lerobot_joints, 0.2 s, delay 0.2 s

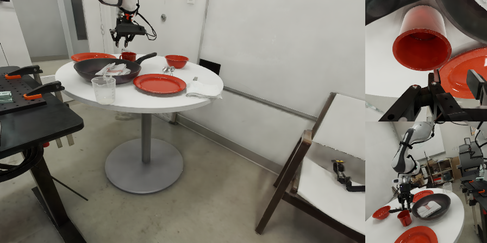R joints 5 39 7 -106 49 151 -104, 654 197 129, 15 47 -87, -96 30 0, 42. Camera 15 -763 336, 69 50 -52, 64 -76 11
{"j1.pos": 5.4, "j2.pos": 38.6, "j3.pos": 7.3, "j4.pos": -106.0, "j5.pos": 48.8, "j6.pos": 151.0, "j7.pos": -104.1, "grip.pos": 47}

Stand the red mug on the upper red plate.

{"j1.pos": 4.7, "j2.pos": 44.6, "j3.pos": 8.4, "j4.pos": -102.6, "j5.pos": 50.5, "j6.pos": 153.9, "j7.pos": -105.9, "grip.pos": 47}
